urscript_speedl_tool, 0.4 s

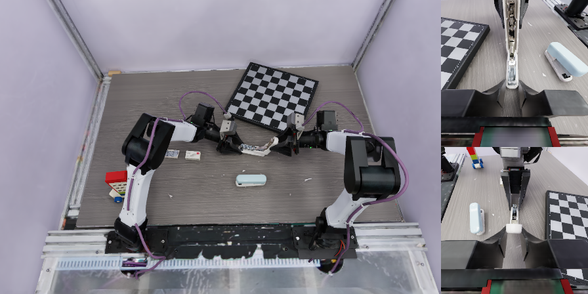R 153 866 487, -96 22 18, 18 0 98, 29. L 40 929 511, 94 27 -23, -23 0 -97, 29. Camera 948, -4 87 48, 100 4 0

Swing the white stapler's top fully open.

speedl(in_tool([0.002, -0.001, -0.001, 0.01, 0.02, 0.00]), a=5) # right
rq_move(184) # right
speedl(in_tool([0.000, 0.000, 0.000, 0.00, 0.00, 0.00]), a=5) # left
rq_move(211) # left
